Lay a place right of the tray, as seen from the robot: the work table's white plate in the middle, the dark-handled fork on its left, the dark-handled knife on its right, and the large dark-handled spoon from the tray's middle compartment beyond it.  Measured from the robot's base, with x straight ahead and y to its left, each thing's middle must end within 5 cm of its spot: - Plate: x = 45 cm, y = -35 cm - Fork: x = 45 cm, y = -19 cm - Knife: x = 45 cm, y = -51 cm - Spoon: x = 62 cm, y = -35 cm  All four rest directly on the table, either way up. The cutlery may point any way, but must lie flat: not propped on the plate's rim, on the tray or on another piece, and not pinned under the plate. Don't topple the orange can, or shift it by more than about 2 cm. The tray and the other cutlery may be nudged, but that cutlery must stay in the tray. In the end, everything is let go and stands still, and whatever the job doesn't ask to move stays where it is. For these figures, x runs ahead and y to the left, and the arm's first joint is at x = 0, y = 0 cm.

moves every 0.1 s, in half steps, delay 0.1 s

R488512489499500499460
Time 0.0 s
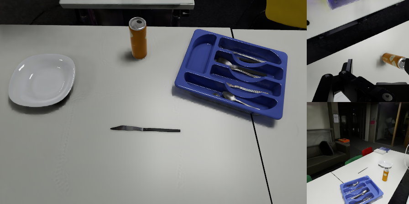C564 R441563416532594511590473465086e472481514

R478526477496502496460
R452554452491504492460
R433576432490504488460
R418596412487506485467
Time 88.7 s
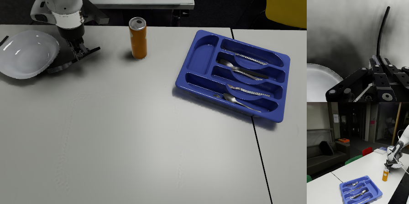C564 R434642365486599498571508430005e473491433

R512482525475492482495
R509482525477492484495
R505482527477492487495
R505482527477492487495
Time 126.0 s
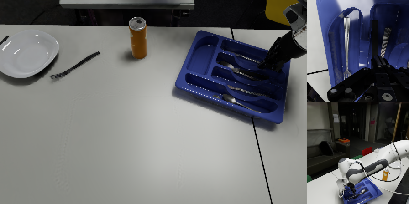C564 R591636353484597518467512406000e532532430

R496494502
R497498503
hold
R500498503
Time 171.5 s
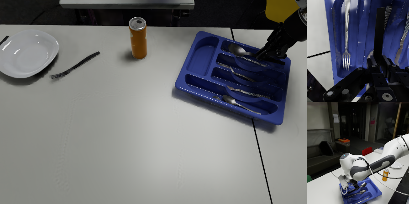C564 R585625355476596510470502405014e532521438

R504500496
R504500496
R504500496
R504500496
R504500496
R504500496
R503502497
R503502497
R503502497
R503502497
R501504499
R500504497
R500504497
R481504494
R464502488
R423500477500498500490
R386496470
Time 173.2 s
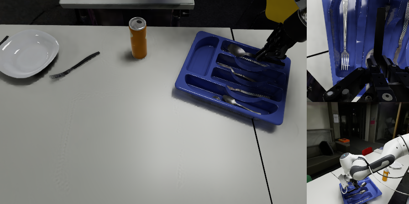C564 R583625353476596510469502405014e531520437

R353490467499494499490
R333482470501492499490
R322476476501492499490
R321476481500492500490
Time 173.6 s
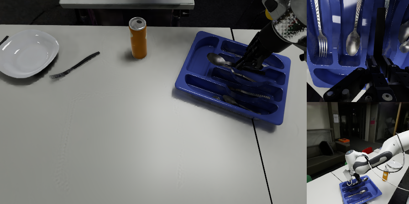C564 R564626345476597509470502405014e526516435

R323478485500490500490
R327480489500490500490
R327482492500490500490
R328484490500490500490
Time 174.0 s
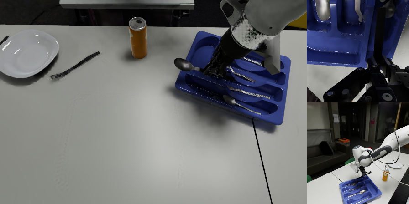C564 R538624338475596509472502404014e518508434

R328484490500490500490
R330484492500490500490
R331486493500490500490
R331486493499488499490
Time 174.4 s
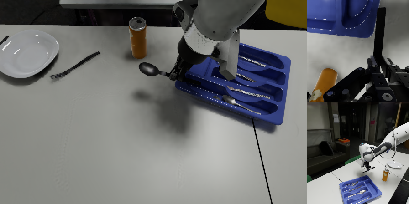C564 R511623333475596509473502404014e510504432

R333488494499488499490
R334488496500488500490
R336490497500488500490
R337492498500488500490
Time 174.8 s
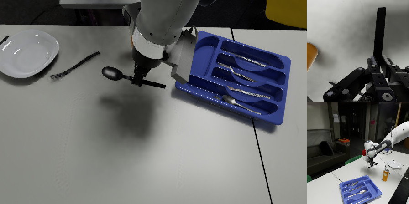C564 R485622329475597508476502403014e502502429

R336494500500490500490
R337494501500490500490
R336496503500490500490
R336500503500488500490
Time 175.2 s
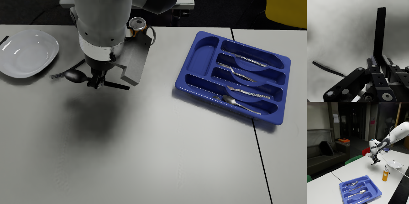C564 R459622327476597507478502403014e494502425

R337504504500488500490
R336510503501490501490
R339512500501490501490
R338514494500490500490
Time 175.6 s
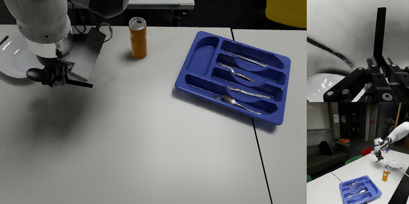C564 R432621327475597507481502402013e484503422

R340516490500490500490
R341516488500490500490
R357524486500490500490
R371532483500492500490
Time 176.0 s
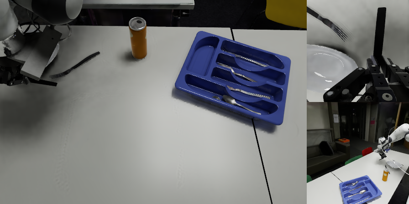C564 R406622328475597507483502402013e475507417

R403552481500492500490
R429568480500492500490
R463586481499492501490
R484596482499494501490
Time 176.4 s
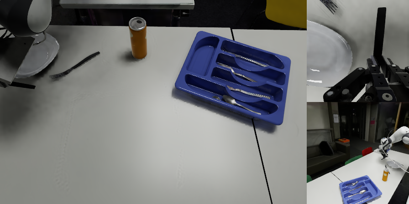C564 R390629328475597506484502401013e467514413

R497588486
R501574487
R498556487
R497544489
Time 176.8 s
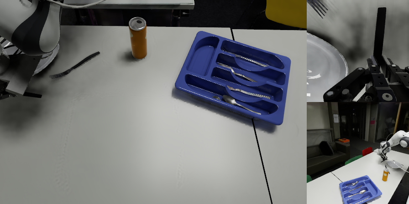C564 R390641327475596507485503401013e465521409

R497538489
R497534492
R498524493
R498516493
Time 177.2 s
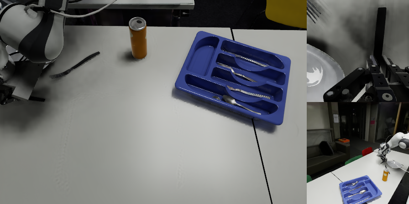C564 R389647327474596506486503401013e464525407

R500508492
R501504493
R501502493
R500504494
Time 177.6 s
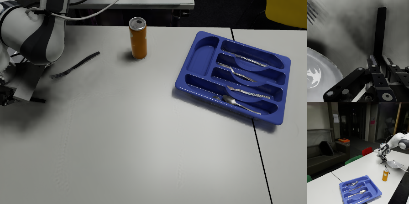C564 R389648327474596506486503401013e464526407

R501504496
hold
hold
hold
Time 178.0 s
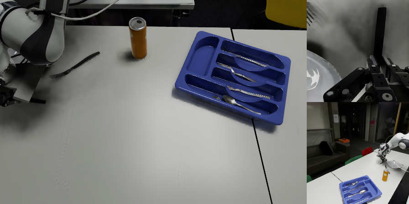C564 R389648326475597505486502401013e463526407

hold
R499500501500498500514
R499500501500500500511
R499500501500500500511
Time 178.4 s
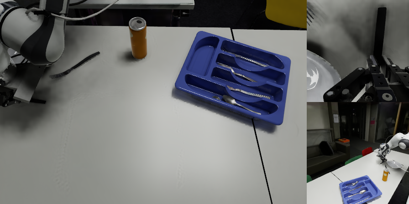C564 R389648326475597505487502401017e463526407

hold
R506480500
R511462500
R523420499
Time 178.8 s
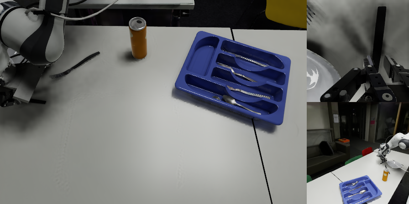C564 R389648326475597505487501401024e464525407

R533382500
R542356517
R549344538507502498500
R549360559507504498500
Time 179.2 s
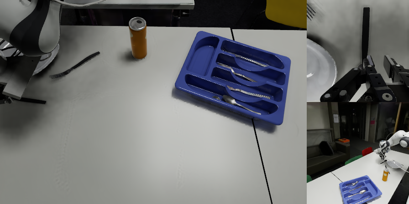C564 R391634321474597502488499401024e466519410

R545380572507504498500
R538414574507506498500
R532438571507506498500
R525464559507506498500
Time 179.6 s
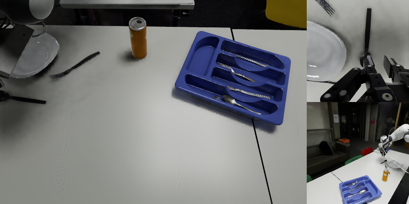C564 R396617325474597502489499401024e470508417

R519480547507506498500
R514488541507506498500
R511492535506506500500
R511490532506506500500
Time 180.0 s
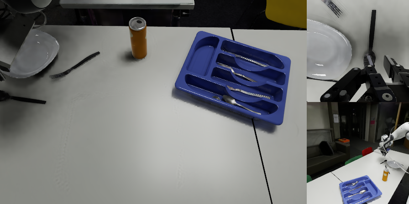C564 R397615328475597502489499401024e470504419

R511488529506506500500
R509488525506506500500
R508490518
R505494510
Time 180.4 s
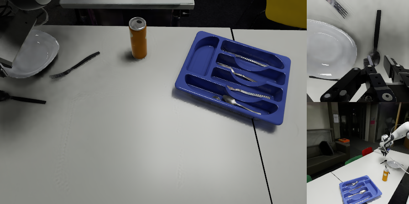C564 R398614331475597505487502401024e471503420

R502498504
hold
R497502497
R497502497
